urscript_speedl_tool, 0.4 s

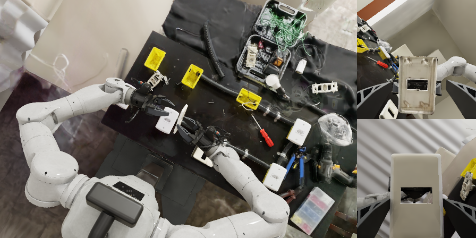R 10 961 91, -75 -14 64, 30 80 53, 72. L -38 940 146, 94 -11 -34, -28 -82 -50, 88. Camera 1150, 0 99 11, 100 0 0

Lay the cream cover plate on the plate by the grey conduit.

speedl(in_tool([-0.019, 0.010, -0.114, -0.18, -0.56, -0.37]), a=5) # right
rq_move(165) # right
speedl(in_tool([0.001, -0.002, -0.040, 0.00, 0.00, 0.00]), a=5) # left
rq_move(0) # left
